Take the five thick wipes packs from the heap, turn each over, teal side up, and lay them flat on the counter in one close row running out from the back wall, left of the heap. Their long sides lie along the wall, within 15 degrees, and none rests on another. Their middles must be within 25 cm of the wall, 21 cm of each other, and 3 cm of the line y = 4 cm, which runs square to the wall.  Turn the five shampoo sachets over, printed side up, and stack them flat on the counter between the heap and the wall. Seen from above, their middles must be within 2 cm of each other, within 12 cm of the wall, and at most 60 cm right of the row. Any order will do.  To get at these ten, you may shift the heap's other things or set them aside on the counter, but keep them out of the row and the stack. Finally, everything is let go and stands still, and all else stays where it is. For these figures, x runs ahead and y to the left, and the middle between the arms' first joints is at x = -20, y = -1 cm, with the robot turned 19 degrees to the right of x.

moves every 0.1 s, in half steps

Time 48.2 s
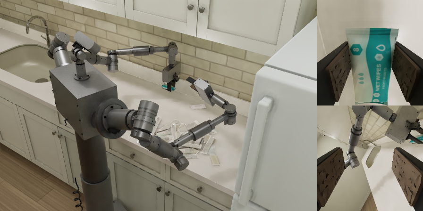C535 R544745661442499581541586530051e516771549 L523807735500600500443501418039e433737721

L498594499e498526479
L497550498e498514489
L498512499
hold
hold
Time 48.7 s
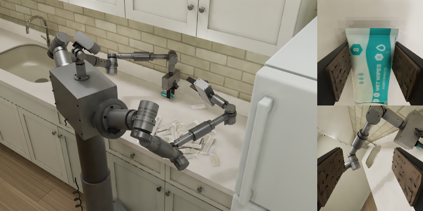C535 R544745661442499581541586530051e516771549 L522817734499600500443499418039e433740718

hold
L500502500
L500504500
L500506500
L500506500
L500506500
L500506500
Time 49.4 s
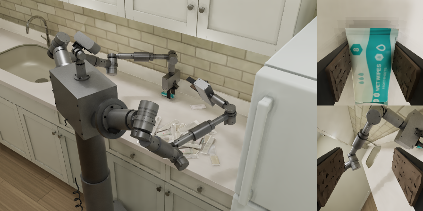C535 R544745661442499581541586530051e516771549 L522818735500600500443500418039e433740718

L500504500
L500504500
L500506500
L500506500
L500506500
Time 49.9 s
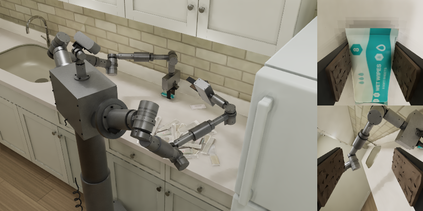C535 R544745661442499581541586530051e516771549 L522819735500600500443500418039e433740718

L500506500
L498506499
hold
L500504500
L500506500
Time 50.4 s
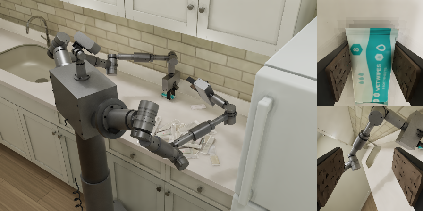C535 R544745661442499581541586530051e516771549 L522820735500600500443500418039e433741718

L501506498
L500506500
L500506500
L500506500
L500500500
